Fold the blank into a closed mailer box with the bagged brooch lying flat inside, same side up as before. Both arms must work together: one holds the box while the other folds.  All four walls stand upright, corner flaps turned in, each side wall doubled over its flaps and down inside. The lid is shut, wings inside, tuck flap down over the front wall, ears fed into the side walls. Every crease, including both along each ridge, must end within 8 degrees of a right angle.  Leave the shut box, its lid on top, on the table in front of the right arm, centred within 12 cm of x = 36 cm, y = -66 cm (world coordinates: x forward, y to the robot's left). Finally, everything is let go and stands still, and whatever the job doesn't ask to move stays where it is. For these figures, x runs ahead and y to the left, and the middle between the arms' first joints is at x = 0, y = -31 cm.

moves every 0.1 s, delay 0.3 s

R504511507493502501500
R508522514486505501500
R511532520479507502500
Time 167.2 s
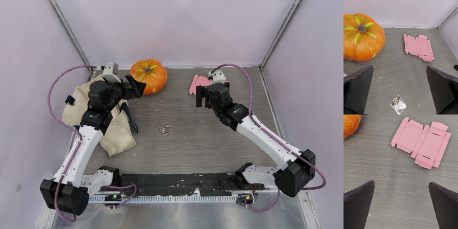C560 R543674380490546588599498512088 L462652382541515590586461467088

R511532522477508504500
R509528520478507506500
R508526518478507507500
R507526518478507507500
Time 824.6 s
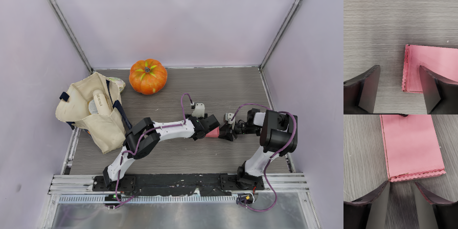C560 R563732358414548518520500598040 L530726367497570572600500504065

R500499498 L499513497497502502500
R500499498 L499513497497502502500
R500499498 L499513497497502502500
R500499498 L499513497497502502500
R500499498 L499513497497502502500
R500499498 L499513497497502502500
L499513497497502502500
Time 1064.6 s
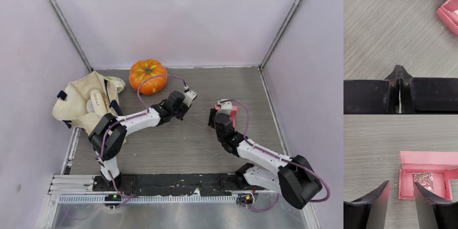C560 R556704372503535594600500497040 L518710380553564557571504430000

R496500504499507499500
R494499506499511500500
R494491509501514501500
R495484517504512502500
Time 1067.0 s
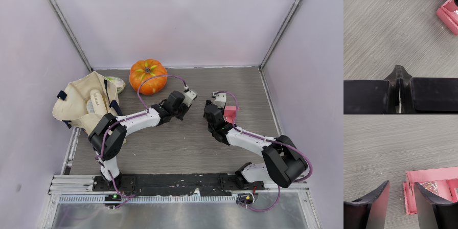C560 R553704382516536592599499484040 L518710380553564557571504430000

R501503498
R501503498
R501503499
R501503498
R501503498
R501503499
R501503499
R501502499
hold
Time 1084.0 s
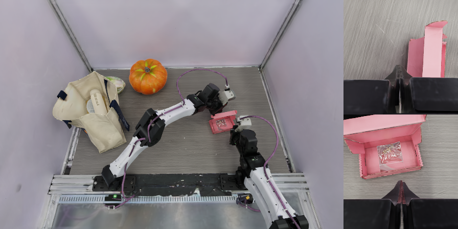C560 R577718355496545589600500504000 L569717385579557523530497405000

L506468496505499494500
L506467496505499494500
L505467498505499494500
L505466500505499493500
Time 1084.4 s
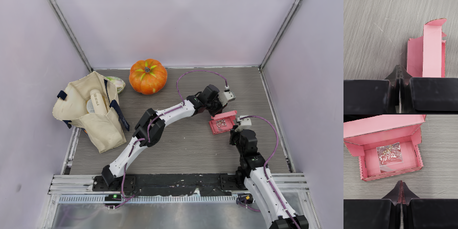C560 R577718355496545589600500504000 L568718384578558523530497405000

L505466502504499493500
L504466502504499493500
L505466503504499494500
L505466503504499494500
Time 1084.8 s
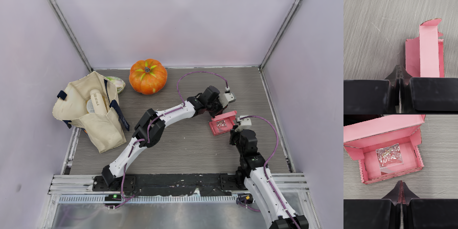C560 R577718355496545589600500504000 L569718382578558523530497405000

L504468503504499494500
L504474502504499495500
L504485502503500497500
L502498500
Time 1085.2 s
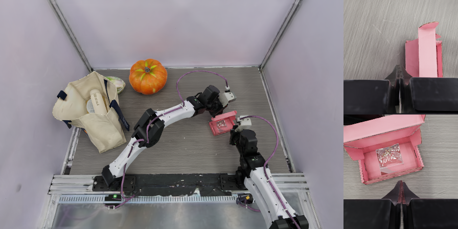C560 R577718355496545589600500504000 L569714383580555524530498405000

L500509499
L499512500
L499512500
L499511500
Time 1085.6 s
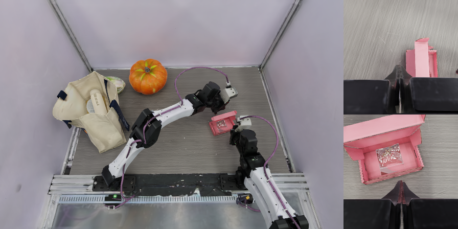C560 R577718355496545589600500504000 L570707383582550526530500405000

L499511500
L499511500
L499511500
L499510500
L499510500
L499508500
L500504500
hold
L501497501
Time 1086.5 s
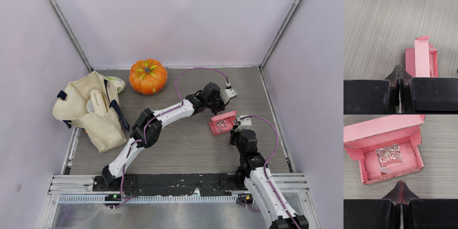C560 R577718355496545589600500504000 L570709383581552526530499405000

L501497501
L501497501
L500499500
hold
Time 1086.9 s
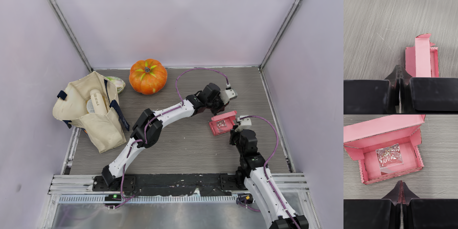C560 R577718355496545589600500504000 L570710383581552525530499405000

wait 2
R498505500498494503500 L498501499500501500500
R496509501496489506500 L497502499500503500500
R494513501495483509500 L495503498499505500500
R486515501494477510500 L494503496499506500500
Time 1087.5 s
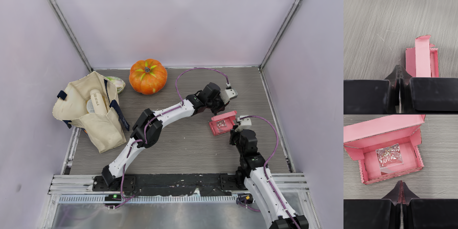C560 R577718355496545589600501504000 L570709383581552526530500405000

R479513501496472511500 L495504494499508499500
R475509501498469512500 L492505495498508500500
R475506503500474513500 L491503496499508499500
R477502505501480514500 L491499499499507499500
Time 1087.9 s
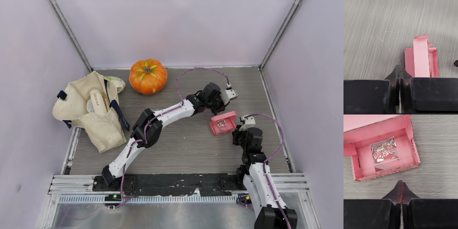C560 R580724355486553584599511510000 L570710382582552523526501404000

R480497505504485510500 L491499499499505499500
R483497505504489510500 L493496499499505498500
R487497505503492509500 L494496498499505499500
R488500504502494510500 L494495498499505499500
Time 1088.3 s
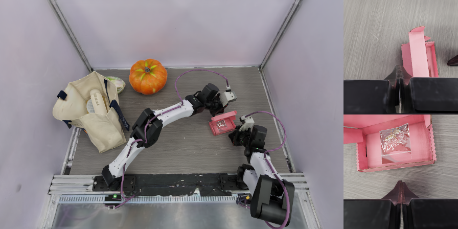C560 R576730355468557576594524522000 L569712381583553518521500402000

R489502501500495509500 L494495499499504499500
R490501502501495507500 L494496499499504499500
R491499504503496505500 L493496499499504499500
R491499504503496504500 L493497499498504499500
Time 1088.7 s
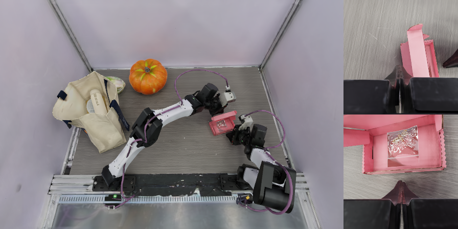C560 R574732356460555573591532526000 L569712381584553515517500402000

R491499501502496503500 L493498498498504499500
R492499498501496503500 L493499497498505500500
R492499496501496502500 L495499496499504500500
R492499496500496502500 L495499496499503500500
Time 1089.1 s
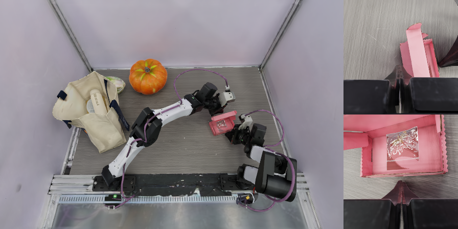C560 R574732358459553574590534526000 L568712381585552513515500401000

R492500495500496503500 L496498497
R492500495500496503500 L496499497
R493500496500497502500 L496498498
R495501496 L496498498
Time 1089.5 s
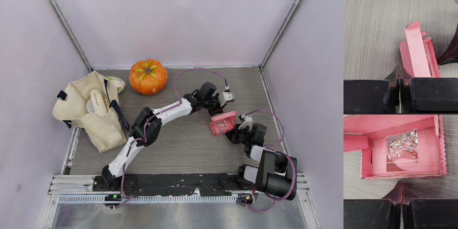C560 R574732358459552575590533527000 L568712381585552511513500401000

R497502497 L497494500
R499502497 L498492500
R500502497 L499490501
R500502497 L500490500
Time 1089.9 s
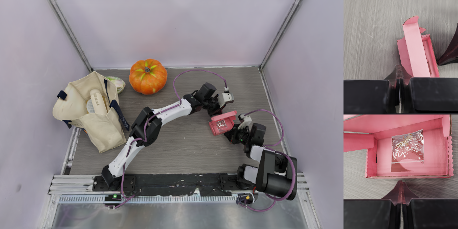C560 R572731358455551574589535530000 L567714380584553509511499401000

R500502497 L501490500
R500502498 L501492500
R501502499 L501495500
hold
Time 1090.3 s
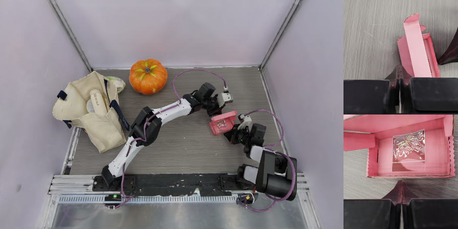C560 R572731358455551574589535530000 L567713380585553509511498401000

L501502500
L501502500
L500502500
L500502500
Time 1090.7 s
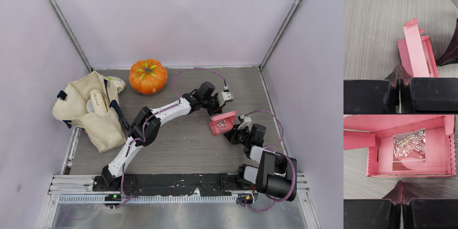C560 R572731357455551574589535530000 L567711380585552509511499401000

L501502500
L500502500
L500502500
L500502500
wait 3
R500500501 L501502499
L501501498
R500500502 L502501497
R500499503 L502501495499499500500
R500498504 L502501494
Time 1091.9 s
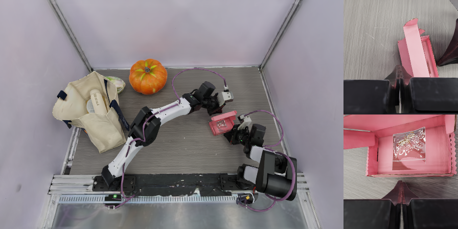C560 R572732357455551573589535530000 L567711380585552509511499401000

R500498505 L503501493
R500498505 L503499494
R500498505 L504497495
R500498504 L504496495
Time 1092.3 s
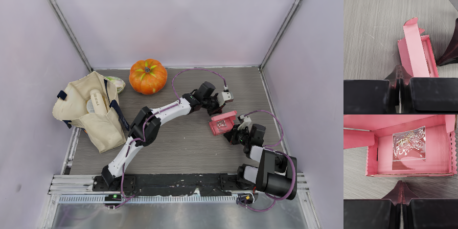C560 R572732357455551573589536530000 L567712380585552509511499401000

R500498504 L505496494
R501498504 L505496493501500499500
R501498504 L506496492
R501498503 L506495492
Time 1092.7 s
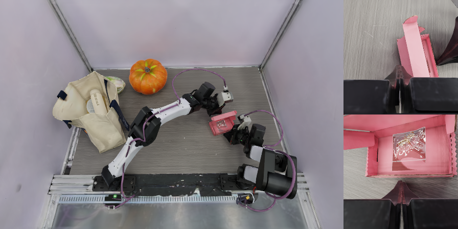C560 R572732357455551573588536530000 L567712380585552509512498401000

R501498503 L506494493
R501498502 L506493493
R501498502 L506493493501500499500
R501499501 L505492494
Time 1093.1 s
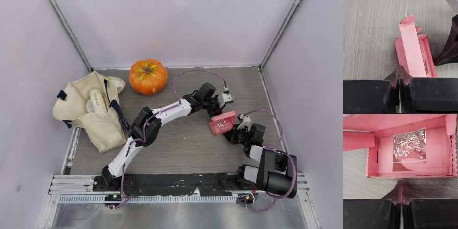C560 R571732358455551573589536530000 L567713378585553508511498401000

L506491494
L506491494
L506491493502500499500
L506491494
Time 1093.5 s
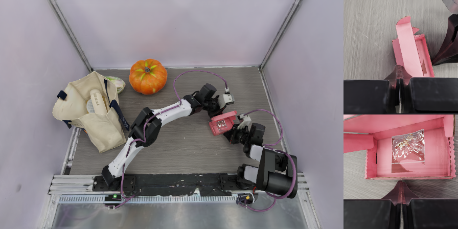C560 R572732358456551573589535529000 L568713377585553507510498401000

L505491495
L504491496
L504491497
L504491497
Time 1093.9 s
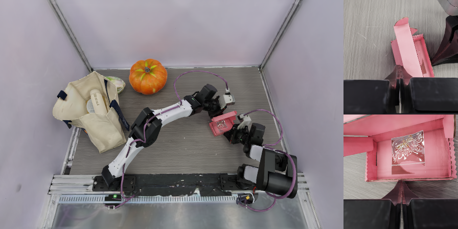C560 R572732358456551573589535529000 L568713376585553507510498400000

L503491497
L503492498
L502494499
L500497501
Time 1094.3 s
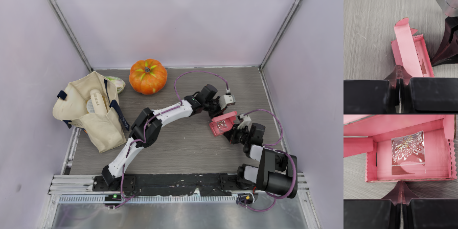C560 R572732358456551573589535529000 L569713376585553508510498401000

L499501502
L499502502
L500502501
L500502501
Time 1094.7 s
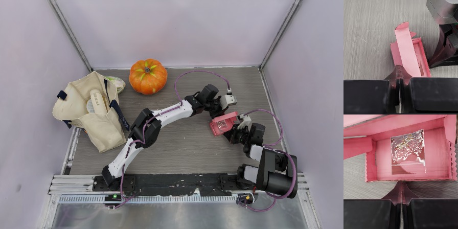C560 R572732358456551573589535529000 L569710375585552508510500400000

L500502501
L500502501
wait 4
L500502500
L500502500
L500502500
L500502500
L500502500
L500502500
L499502501
L498502502
L498502503
L498502503499499500500
L497502504
L497502505
L496502507
L495502508
L494502510500498500500
L494502511
L494502511
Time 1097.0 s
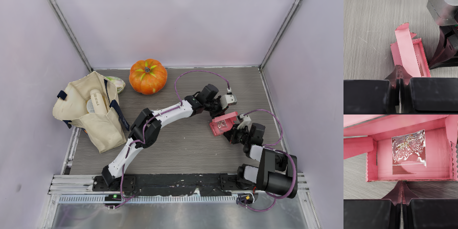C560 R571732358455551573589535530000 L569710375585552508510499401000

L494502511
L494502512499498500500
L494502513
L494502513
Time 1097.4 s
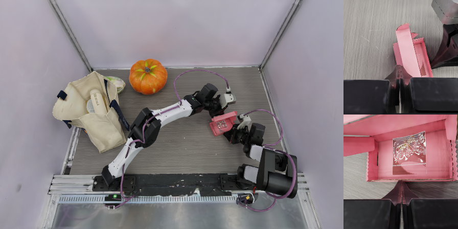C560 R571732358455551573589535530000 L569710377585552509511499401000

L494502513500498500500
L495502513
L495502513
L496502511
